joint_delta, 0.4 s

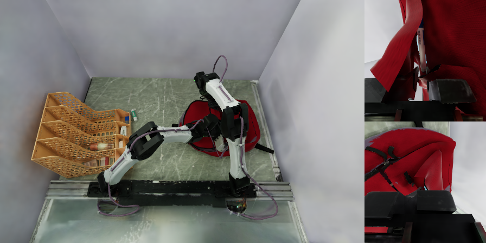R joints 20 129 118 -81 39 31, 407 -257 127, 19 -61 -77, -24 -79 56, 0. L joints -63 137 98 10 6 92, 329 -267 88, 32 -83 -46, -20 42 -88, 21. Camera -185 -18 960, 52 -2 -85, 0 -100 3

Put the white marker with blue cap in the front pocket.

L503451446501501503502
